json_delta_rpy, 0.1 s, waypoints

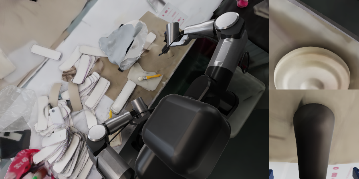R 262 -600 126, 2 -50 -86, 100 4 0, 76. L 169 -29 23, 0 0 -100, -53 85 0, 95. Camera 187 -4 1037, 9 -13 -99, -81 -58 0

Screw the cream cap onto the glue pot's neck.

{"right": {"position": {"x": -0.1, "y": 0.4, "z": 0.0}, "rotation": {"roll": 0.1, "pitch": 0.0, "yaw": 0.0}}, "left": {"position": {"x": 0.0, "y": 0.0, "z": -4.0}, "rotation": {"roll": 0.0, "pitch": -0.5, "yaw": -0.4}, "grip": 0.48}}
